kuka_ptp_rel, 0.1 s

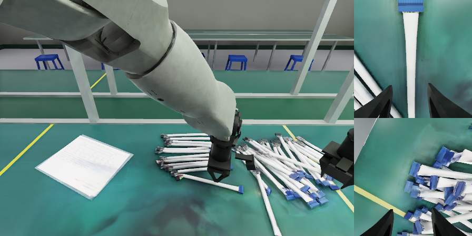R joints 21 -146 5 116 -32 14 43, 468 -382 124, 0 0 -100, 82 57 0, 44. L joints -50 184 34 -93 82 23 40, 543 -78 52, 0 0 -100, -96 29 0, 41. Torso joints -520. Base. Camera 151 58 532, 84 0 -54, 0 -100 0

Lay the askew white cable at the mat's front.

R: GRIP(43.9)
L: PTP_REL {A1 -0.35, A2 0.11, A3 -0.12, A4 0.23, A5 -0.03, A6 -0.02, A7 -0.11}
L: GRIP(39.7)
